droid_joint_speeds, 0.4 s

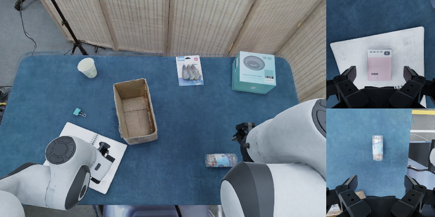R joints 1 -40 -1 -154 -1 113 46, 331 -251 319, 1 0 -100, -100 0 -1, 85. L joints -10 1 2 -166 1 167 67, 342 200 60, 0 0 -100, -86 52 0, 85. Camera 267 -33 863, 35 -2 -94, -1 -100 2

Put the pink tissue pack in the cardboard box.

[0.00, 0.00, 0.00, 0.00, 0.00, 0.00, 0.00, 0.00, 0.01, 0.14, -0.01, 0.03, -0.02, 0.11, 0.00, 0.00]
